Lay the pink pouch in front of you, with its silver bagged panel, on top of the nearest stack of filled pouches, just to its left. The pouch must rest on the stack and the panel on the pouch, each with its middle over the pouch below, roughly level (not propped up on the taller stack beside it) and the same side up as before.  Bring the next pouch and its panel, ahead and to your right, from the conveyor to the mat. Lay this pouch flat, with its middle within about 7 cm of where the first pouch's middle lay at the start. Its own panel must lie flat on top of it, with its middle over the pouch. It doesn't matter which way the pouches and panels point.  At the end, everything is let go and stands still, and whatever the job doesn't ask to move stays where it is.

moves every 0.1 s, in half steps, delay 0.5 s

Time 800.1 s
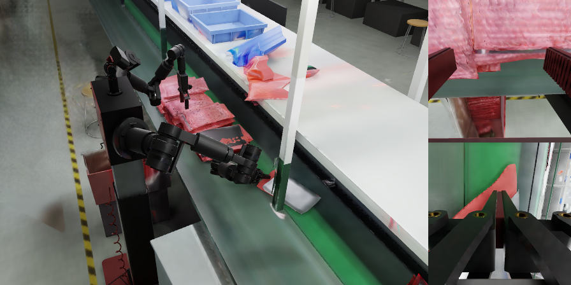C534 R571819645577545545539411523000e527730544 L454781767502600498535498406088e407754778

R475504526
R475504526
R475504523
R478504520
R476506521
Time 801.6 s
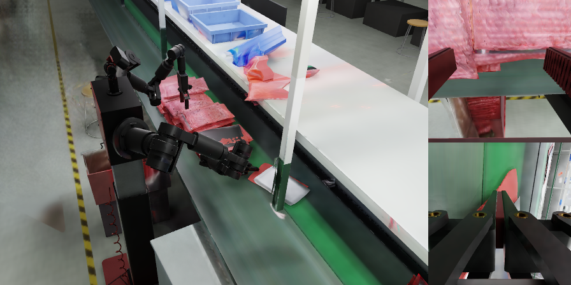C534 R557819662577545545539411523000e519737558 L454781767502600498535498406088e407754778

R485504513
R485504513
R485504511
R487504509
R487504509
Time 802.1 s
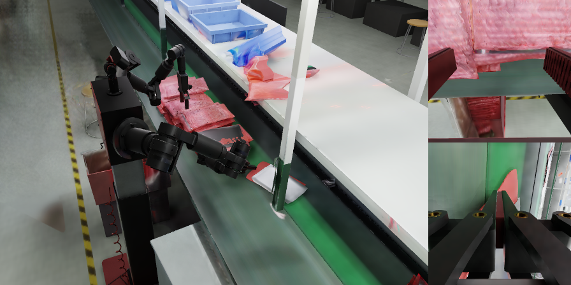C534 R555819665577545546539411523000e517738561 L454781767502600498535498406088e407754778

R488504508
R488504508
R490504507
R490504507
R491504508
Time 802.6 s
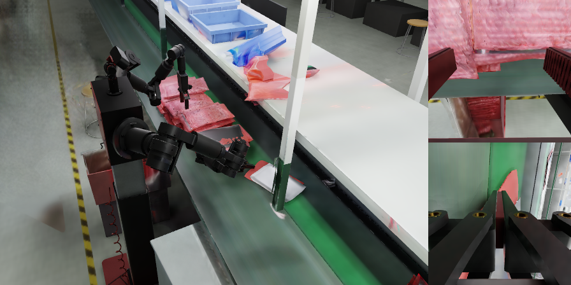C534 R553819667577545546539411523000e515739563 L454781767502600498535498406088e407754778

R491504505
R491502505
R491502505
R491504505
R493504504
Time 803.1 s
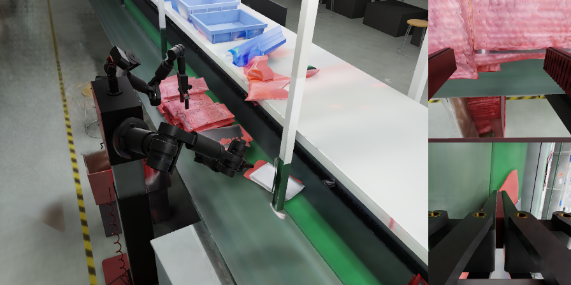C534 R552819669577545546539411523000e514739564 L454781767502600498535498406088e407754778

R493504504
R491504505
R491504505
R491504505
R493502507
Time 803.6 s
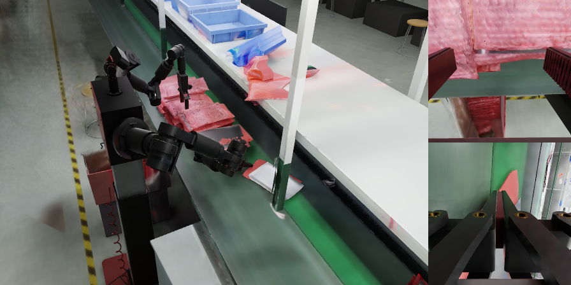C534 R551819670577545546539411524000e514740565 L454781767502600498535498406088e407754778

R493502504
R494504503
R496504501
R496504501
R496504501
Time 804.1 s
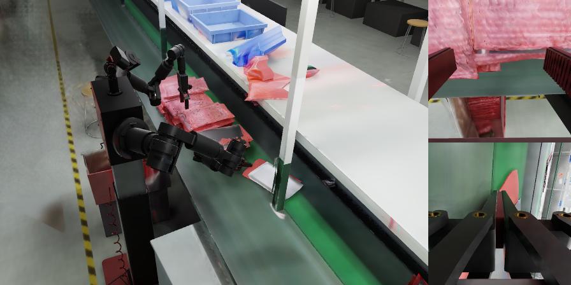C534 R550819671577545546539411524000e513740566 L454781767502600498535498406088e407754778

R496504501
R496502501
R496502501
R494504500
R496492501
R499480501
R511486501
R526496498
R533500497
R533500500
R531498502
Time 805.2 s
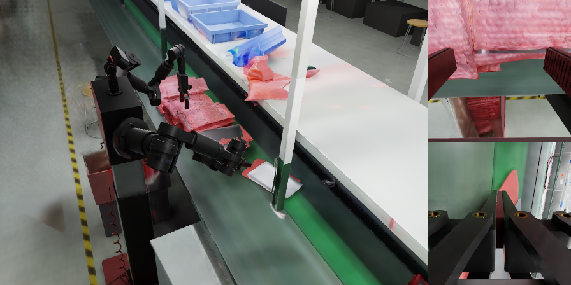C534 R548819671575547546541412524000e514739566 L454781767502600498535498406088e407754778

R533498500
R533500500
R521500500
R507502499
R499508499
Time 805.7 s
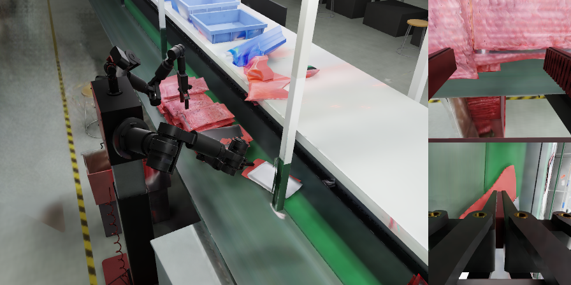C534 R555819671575547546541412524000e516737565 L454781767502600498535498406088e407754778

R491510502
R487512504
R478508509
R471506510499498501500
R465504512499496501500
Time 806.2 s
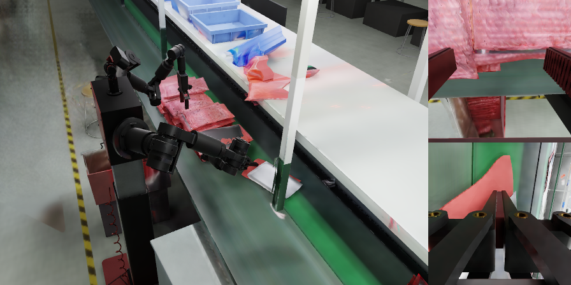C534 R559819671575547546540412524000e516737564 L454781767502600498535498406088e407754778

R465504512501496501500
R465506512500496503500
R464506511499496501500
R471504510
R470506503501494501500
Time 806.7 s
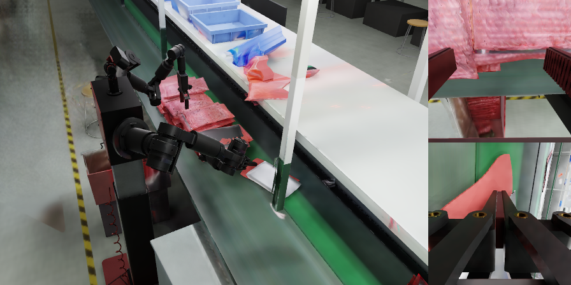C534 R556819673576545546539411524000e514738566 L454781767502600498535498406088e407754778

R468506497500492503500
R466506493499492501500
R466504493499494501500
R466506493499494501500
R468506491500494500500
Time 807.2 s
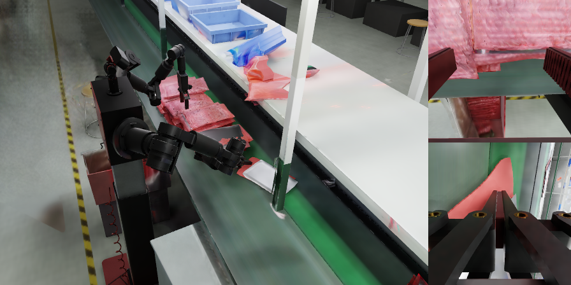C534 R548819675574545549538411525000e513740567 L454781767502600498535498406088e407754778

R468506491500494500500
R469506493499494501500
R468506491499494501500
R467506490500494503500
R468506488
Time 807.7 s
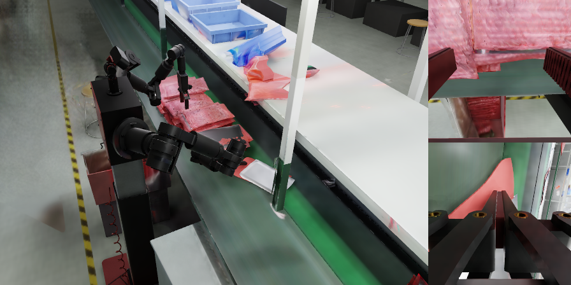C534 R541819674572545553536411527000e513740565 L454781767502600498535498406088e407754778

R469506487499496501500
R468506488499494501500
R465506488499494501500
R467506487
R469506487499496501500
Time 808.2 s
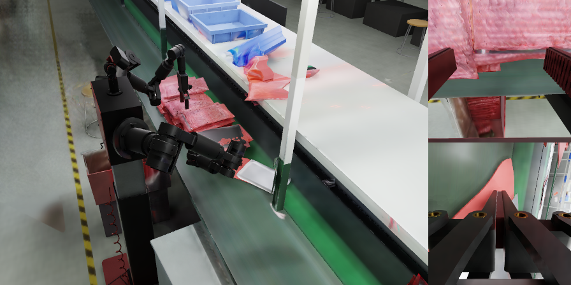C534 R534819672569545556535411528000e514741564 L454781767502600498535498406088e407754778

R469506490499494501500
R468506488499494501500
R469506487
R467506487499494501500
R468506488499494501500
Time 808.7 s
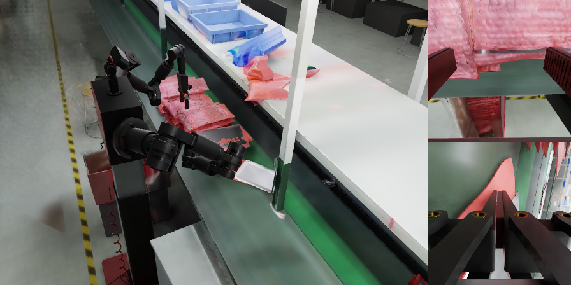C534 R527819670567545559534411530000e514742562 L454781767502600498535498406088e407754778

R469506487499494501500
R468506488
R468506488499496501500
R479506492
R482506492499496501500
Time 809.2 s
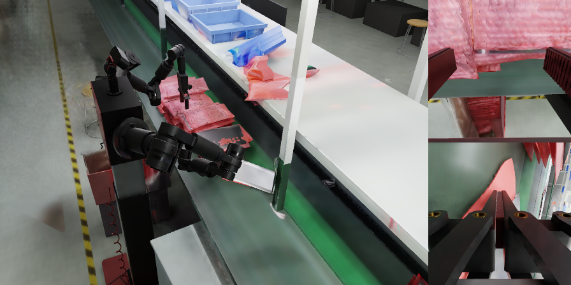C534 R520819667564545562532411531000e513743561 L454781767502600498535498406088e407754778

R478506490
R478506490499496501500
R478506490
R479506492
R481506493499498501500
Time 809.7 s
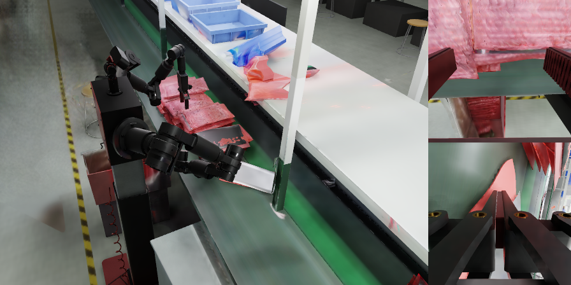C534 R515819666562545564532411532000e513744561 L454781767502600498535498406088e407754778

R482506492
R483506494500496500500
R483506494
R486506494
R486506494
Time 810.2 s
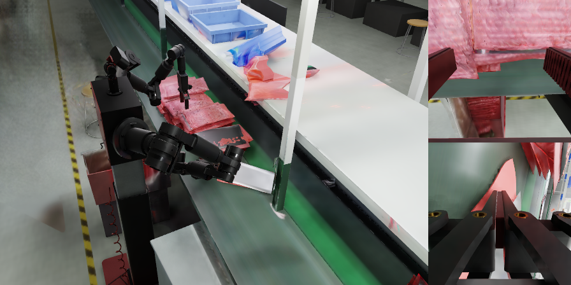C534 R511819664561545565531411533000e512744560 L454781767502600498535498406088e407754778

R489506494499498501500
R489506494
R490506495
R490506495
R490506495
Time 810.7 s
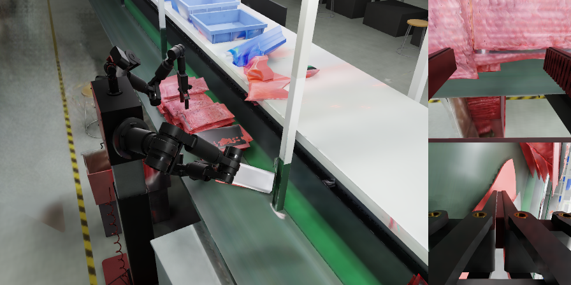C534 R508819663561545566530410533000e512745560 L454781767502600498535498406088e407754778

R489506497499498501500
R489506497
R490506495
R490506495
R490506495499498501500
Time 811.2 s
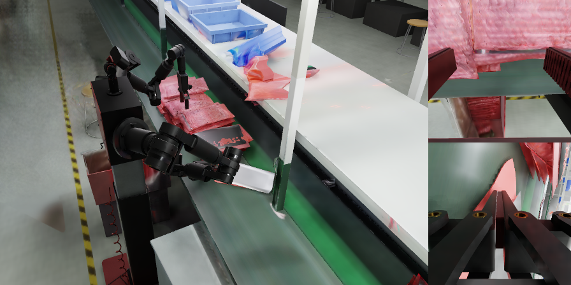C534 R507819663560545566530411533000e512745560 L454781767502600498535498406088e407754778

R490506495
R490506495
R490506495
R490506495
R493506495
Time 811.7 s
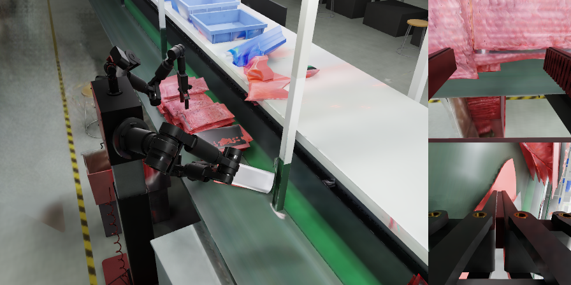C534 R506819662560545567530411534000e511746560 L454781767502600498535498406088e407754778

R496506496
R497506497
R496506498
R496506498
R494506497
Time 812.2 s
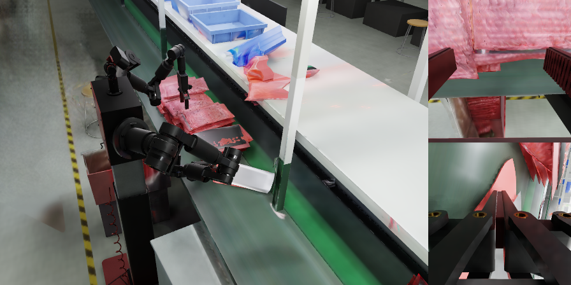C534 R505819662559545567529411534000e511746560 L454781767502600498535498406088e407754778

R494504497
R494506497
R485506492499496501500
R474506489
R468506486499496501500
R468506486499496501500
R468506486499494501500
R468506486
R468506486499496501500
R467506487
R476506489499496501500
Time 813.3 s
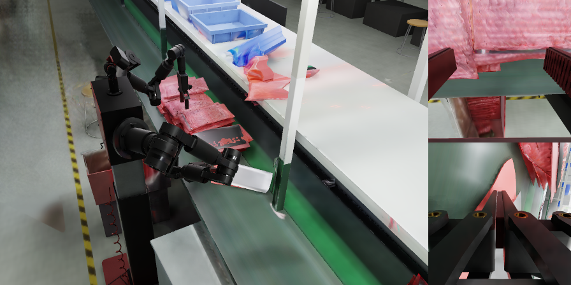C534 R500819660558545569529411534000e510747559 L454781767502600498535498406088e407754778

R476506489
R472506487499496501500
R468506486
R468506486499496501500
R467506487e494502508
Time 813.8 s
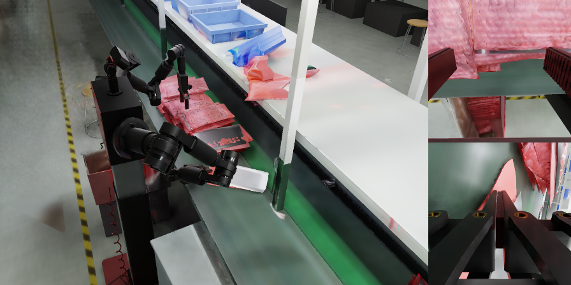C534 R493819658555545570528411535000e508749559 L454781767502600498535498406088e407754778

R467506487499496501500e494502511
R465506486499494501500
R468506486499494501500
R476506489
R489488494
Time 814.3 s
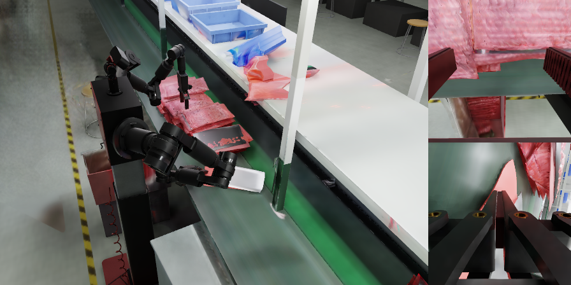C534 R487819655554545572527411536000e507751559 L454781767502600498535498406088e407754778

R496470496
R491430487510496493530
R488396481523492484530
R483388469528490483540e506488513
R482388465528490483540e505488517
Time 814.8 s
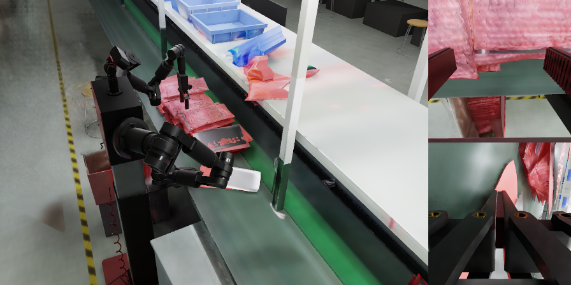C534 R480819652550547573527411538000e506751560 L454781767502600498535498406088e407754778

R488434481518494490540
R495482494506498497538
R500498500500500500523
R500498500500500500511
hold
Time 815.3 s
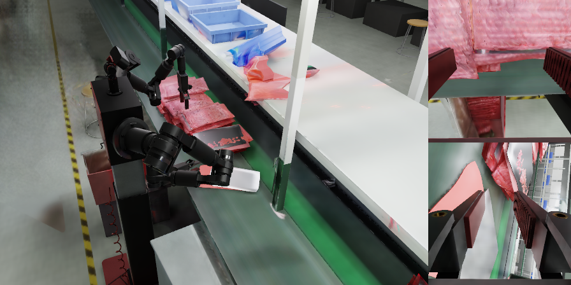C534 R477796646550527582514404523047e507749561 L454781767502600498535498406088e407754778

hold
hold
hold
hold
hold
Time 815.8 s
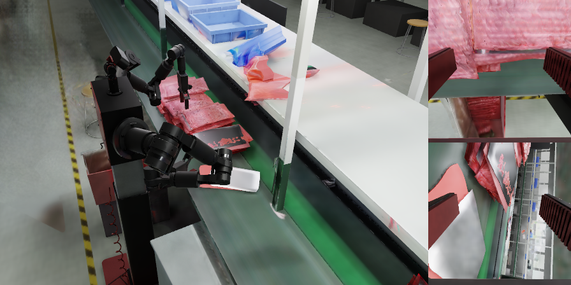C534 R477794646550524583513403521084e507749562 L454781767502600498535498406088e407754778

hold
hold
hold
hold
hold
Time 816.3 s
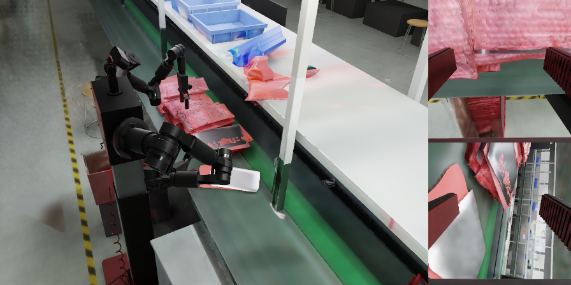C534 R477794646550524583513403521084e507749562 L454781767502600498535498406088e407754778

hold
hold
